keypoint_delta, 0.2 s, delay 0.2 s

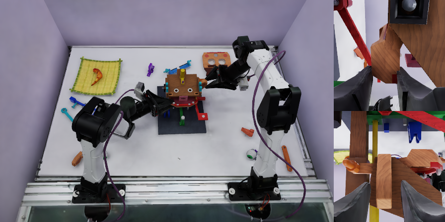R 184 791 579, -52 85 -1, 4 1 -100, 32. L 22 835 508, 84 3 54, 1 -100 4, 27. Camera 954, 1 87 49, 100 -1 0

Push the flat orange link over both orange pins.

R590467479487487518505507513 L500500500500527499500474501
